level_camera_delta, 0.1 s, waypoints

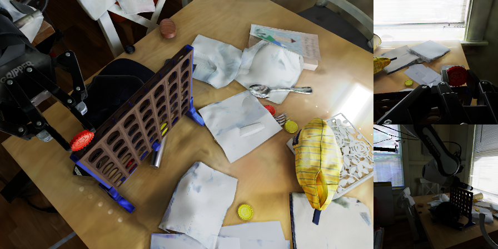R -137 272 124, 69 34 -64, -68 0 -73, 30. Camera 548, 1 89 45, 100 -1 0

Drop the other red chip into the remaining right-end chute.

R495505503500500500470
